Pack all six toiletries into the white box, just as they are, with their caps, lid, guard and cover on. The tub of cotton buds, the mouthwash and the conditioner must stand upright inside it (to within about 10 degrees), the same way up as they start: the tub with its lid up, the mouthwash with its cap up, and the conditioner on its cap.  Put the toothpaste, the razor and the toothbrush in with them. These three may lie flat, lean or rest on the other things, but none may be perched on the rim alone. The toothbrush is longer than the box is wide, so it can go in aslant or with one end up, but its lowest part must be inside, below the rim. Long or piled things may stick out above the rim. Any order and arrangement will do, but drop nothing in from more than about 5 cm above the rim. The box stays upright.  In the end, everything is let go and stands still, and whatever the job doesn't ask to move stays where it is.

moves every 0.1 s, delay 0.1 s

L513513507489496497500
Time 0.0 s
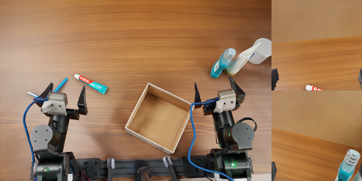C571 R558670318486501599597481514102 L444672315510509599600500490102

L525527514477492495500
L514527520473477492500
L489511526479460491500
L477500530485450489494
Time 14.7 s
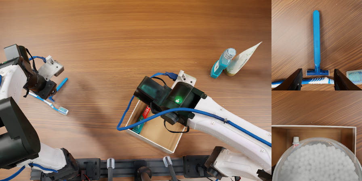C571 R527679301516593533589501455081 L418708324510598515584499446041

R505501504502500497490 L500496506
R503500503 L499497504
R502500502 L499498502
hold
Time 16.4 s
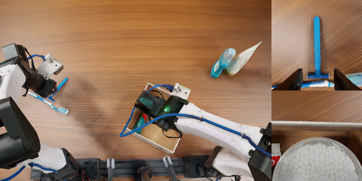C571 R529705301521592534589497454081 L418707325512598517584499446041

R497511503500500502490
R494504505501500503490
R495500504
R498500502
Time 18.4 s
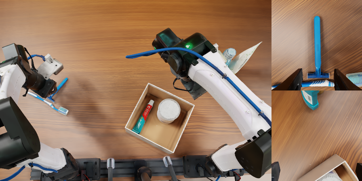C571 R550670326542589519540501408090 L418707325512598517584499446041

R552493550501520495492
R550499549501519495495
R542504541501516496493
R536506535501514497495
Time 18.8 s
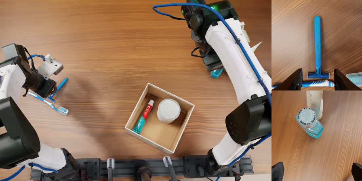C571 R567670342549587508517500401080 L418707325512598517584499446041

R521502521501508497488
R510499512502505498490
R502496505502502499495
R500496504
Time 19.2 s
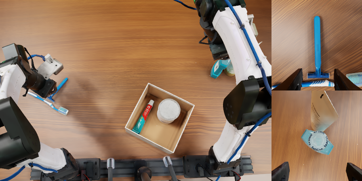C571 R572672347551586505510499401069 L418707325512598517584499446041

R500497503
R500497503
R500497503
R500497503
R500498502
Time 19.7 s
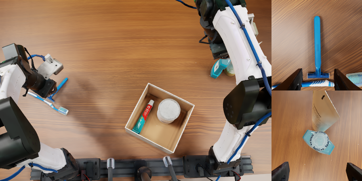C571 R572671348551586506510500401069 L418707325512598517584499446041

hold
hold
hold
hold
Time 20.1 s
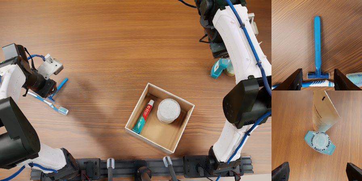C571 R573671348552585505509501400069 L418707325512598517584499446041

hold
R511510493498501499500
R523521487496503499500
R528533486495503499500
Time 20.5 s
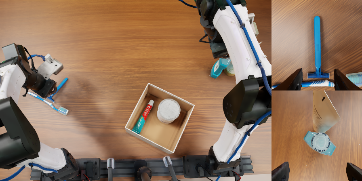C571 R575675348552585503507499400069 L418707325512598517584499446041

R526532489497500500500
R517524494499497500500
R512517494499495500500
R506506498501495500500
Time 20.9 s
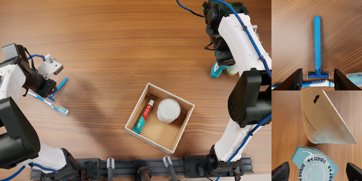C571 R582687347553585500504498400069 L418707325512598517584499446041

R502498501502494500500
R501494500502495500500
R501494497501496500500
R501494495
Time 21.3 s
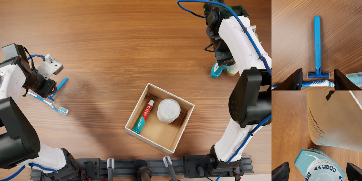C571 R582688349552585503506499400069 L418707325512598517584499446041

R501494495
R501494495
R501494495
R501495496
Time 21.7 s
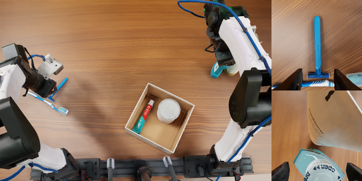C571 R582687348552585504508499400069 L418707325512598517584499446041

R501497497
hold
hold
hold
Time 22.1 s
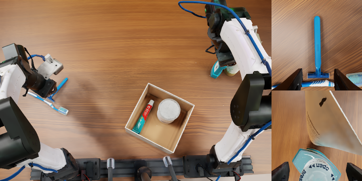C571 R583686348552585504509500400069 L418707325512598517584499446041

hold
hold
R500500500500501500460 L506515498498499499500
R500500500500501500460 L511530496495499498500
R492484496501489500460 L513539495494499498500
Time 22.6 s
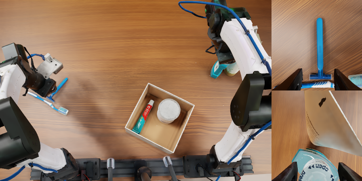C571 R583686347552585504509500400034 L416707328510597521584503447041

R484469491502477500466 L514547489491498497500
R471458486502464500467 L511539491493498497500
R460452487503456500467 L509532493495498498500
R454457487501452499490 L507522494496499499500
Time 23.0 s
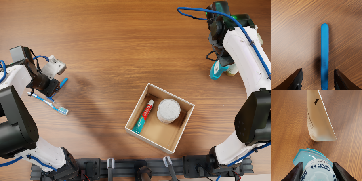C571 R576676343548585521535504406034 L417716330510597520585502448041

R454464486499451498490 L507517494497499499500
R454466486499451497490 L507514492496499499500
R453463488500451498490 L508514490495499498500
R452462486501451498490 L509515488494500498500
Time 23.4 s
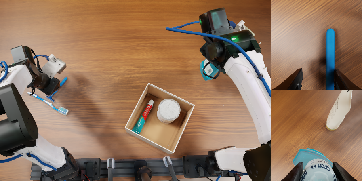C571 R563665337533584542575504434034 L417717331509597522586504448041

R452464485501451498490 L509515487494500498500
R454469480500451498490 L509515488494500498500
R455472476499451498490 L509515488494500498500
R457475473500450499490 L508513489495500498500
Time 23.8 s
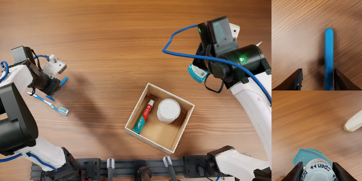C571 R551656330513584552597501474034 L418719330510598520586502448041

R457477472501449500490 L504507493
R459480468501449500490 L502503497
R460486464500449500490
R462492460500448501490
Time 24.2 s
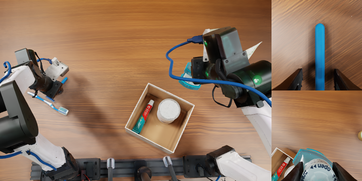C571 R542651320489585552598499521034 L419720329511598517586500448041

R463496457500447502490
R464501451499446502490
R464502448499445502490
R465505444499445503490
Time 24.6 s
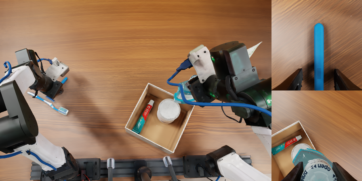C571 R535652306469586540577498563034 L419721328511598517586499448041

R468506442500445504490
R471506441499446505490
R472506442499447506490
R476501456500456507490
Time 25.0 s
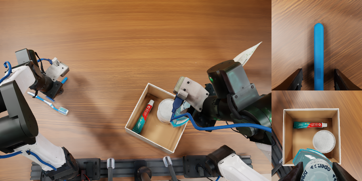C571 R530657288456588518537499593034 L419721328511598517586499448041

R480497469500466507490
R484494482499478507490
R486494487498486506490
R487494490497491506490
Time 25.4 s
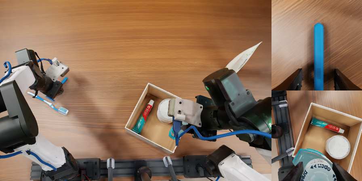C571 R528657282452587509514497599034 L419721328511598517586499448041

R488494492497493506490
R488494492496494506490
R489495492496495505490
R490495493497496505490
